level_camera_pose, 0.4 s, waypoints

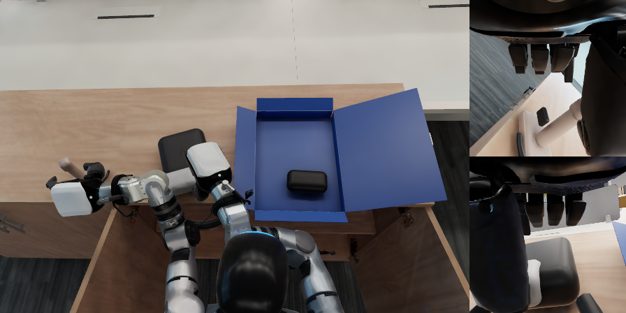R -165 776 373, -47 83 28, 29 45 -84, 90, tips 0 -76 196, 1 -179 207, 12 -114 113, 30 -118 109, 54 -128 112. L -463 743 363, -53 49 70, -84 -18 -52, 69, tips -12 79 197, -13 153 204, -9 106 114, 9 110 112, 30 124 107. Camera 1751, -5 88 47, 100 6 0
R459694343453583528529545416090t500500500i500500500m500500500r500500500l500500500 L384686341447549570416482448069t500500500i500500500m500500500r500500500l500500500

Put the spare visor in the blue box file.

R458702343453583530530547417090 L384686341447549569416482448076i500499500
